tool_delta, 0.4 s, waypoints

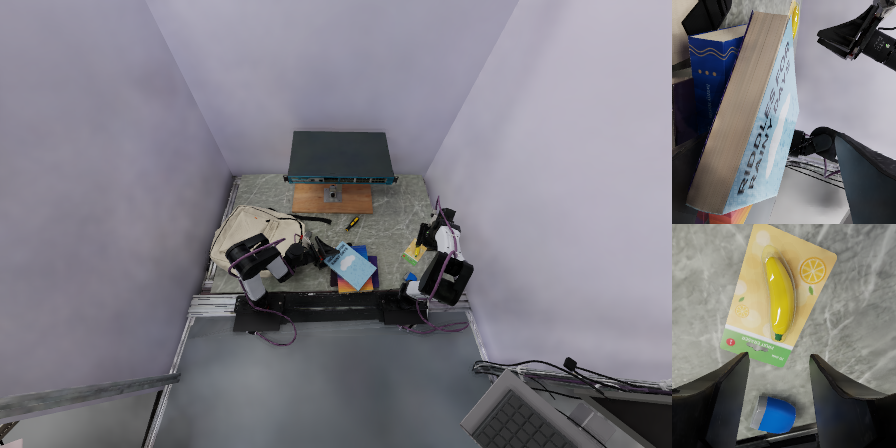R 424 889 419, 11 94 33, 94 1 -33, 44. L 13 892 366, 86 25 44, 21 -97 12, 87. Camera 975, 2 86 51, 100 -3 0

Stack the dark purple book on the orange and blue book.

R500500500500500500501 L499496499501500501500
